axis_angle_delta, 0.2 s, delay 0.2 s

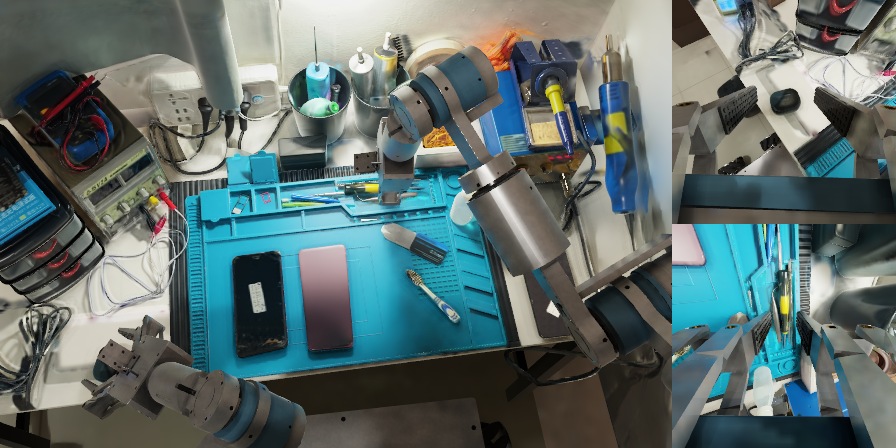R 565 -95 57, 29 -2 -96, 95 -8 29, 34. L 325 330 67, 37 53 -76, 82 -57 0, 74. Camera 59 39 1000, 42 -5 -90, -11 -99 0

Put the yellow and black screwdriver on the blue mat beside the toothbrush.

right position: 0.3 0.0 -1.3; rotation: -0.31 0.89 -0.35 0.2; gripper: 2.6
left position: 0.0 0.0 0.0; gripper: 7.6
